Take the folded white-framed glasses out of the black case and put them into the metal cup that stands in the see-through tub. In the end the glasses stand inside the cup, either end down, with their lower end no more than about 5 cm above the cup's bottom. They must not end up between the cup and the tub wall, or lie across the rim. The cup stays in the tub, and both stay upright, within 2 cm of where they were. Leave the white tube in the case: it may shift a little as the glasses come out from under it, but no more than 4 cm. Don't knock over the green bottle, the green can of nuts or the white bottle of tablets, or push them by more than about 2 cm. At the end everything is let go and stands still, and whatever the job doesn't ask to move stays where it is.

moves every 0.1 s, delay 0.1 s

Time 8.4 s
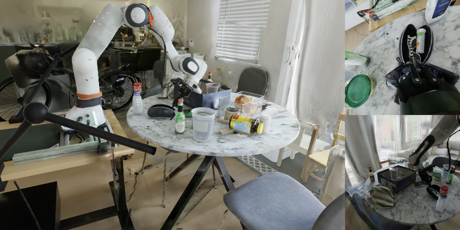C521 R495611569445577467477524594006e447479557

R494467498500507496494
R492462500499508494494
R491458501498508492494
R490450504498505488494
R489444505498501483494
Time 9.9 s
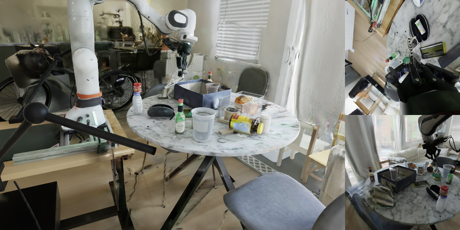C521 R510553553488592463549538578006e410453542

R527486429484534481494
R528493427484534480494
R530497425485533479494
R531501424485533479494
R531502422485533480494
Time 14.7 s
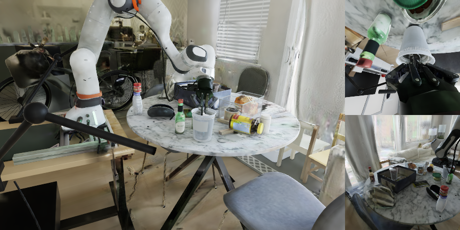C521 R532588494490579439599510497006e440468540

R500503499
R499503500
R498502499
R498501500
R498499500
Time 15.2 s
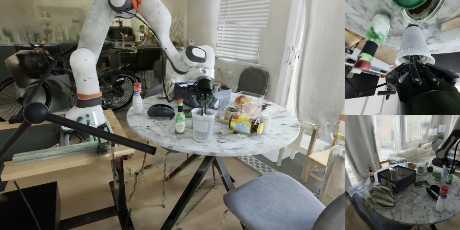C521 R532589494492580440600508498006e440468540

R498497501
R498496502
R499496502
R499497502
R499498501
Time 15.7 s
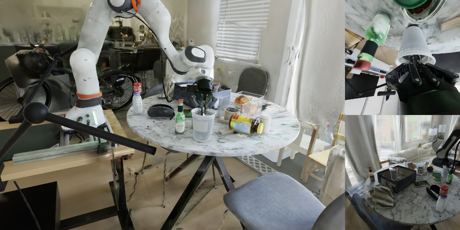C521 R532589494493580440600507498006e439468540

hold
hold
hold
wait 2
R500500500500500501514
R500500500500500501513
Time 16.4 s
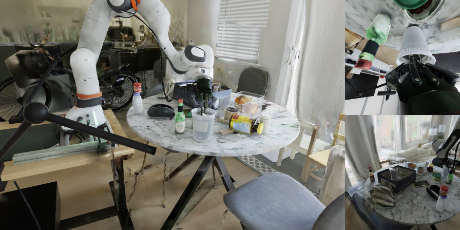C521 R532589494493580440600508498011e439467540

R500500500500500501512
hold
hold
hold
hold
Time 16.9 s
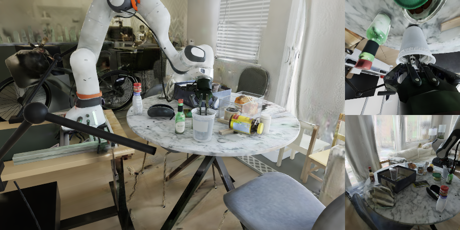C521 R531589494492580440600508498019e439467540

hold
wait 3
R502494502
R502488503
R502470506
R501455508
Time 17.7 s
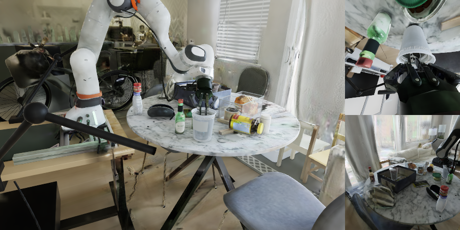C521 R532586494492579439600509498019e437466540

R501439512501501499532
R500430514502501499532
R499435514503501499540
R498444513503500500540
R497462510502500500540
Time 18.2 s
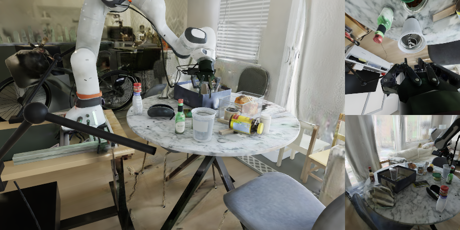C521 R533563497492579439600508497048e430461540

R498476508502500500536
R498490506502500501527
R499498504502500501518
R500501503502501501509
R500502503
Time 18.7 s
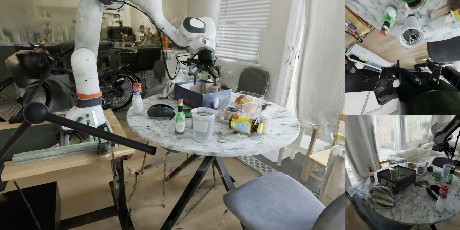C521 R532556498492579439600508498084e426459540

R501501503
R501501503
R502501502
R502501501
R502501500
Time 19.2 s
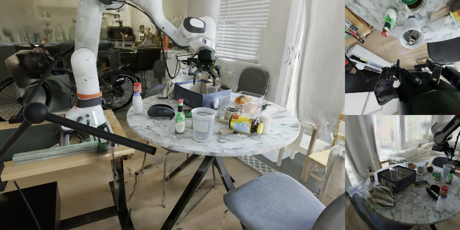C521 R532556500492580441600508497084e426459540

R501502499
R501502498
R501502498
R501501498
hold
hold
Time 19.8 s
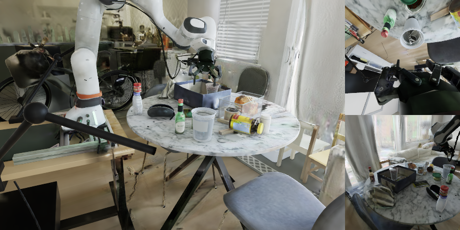C521 R532557499491580441600509497084e426459540

hold
hold
hold
hold
hold
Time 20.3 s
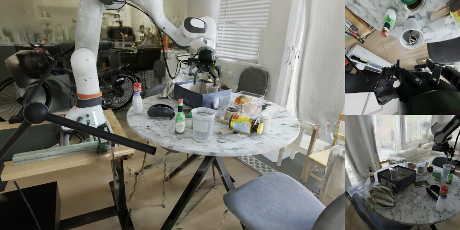C521 R532557499491580441600509497084e427459539

hold
hold
hold
hold
hold
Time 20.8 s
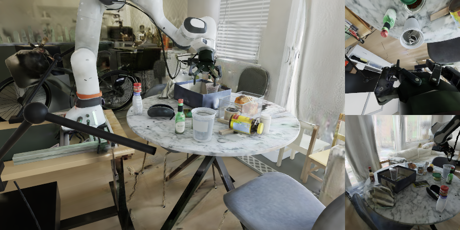C521 R532557499491580441600509497084e427459539

hold
hold
hold
hold
hold
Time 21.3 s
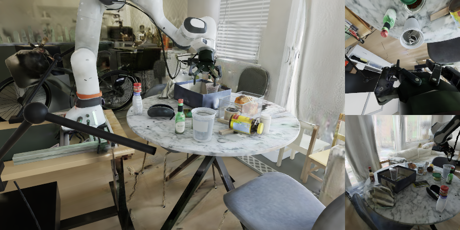C521 R532557499491580441600509497084e427459539

done
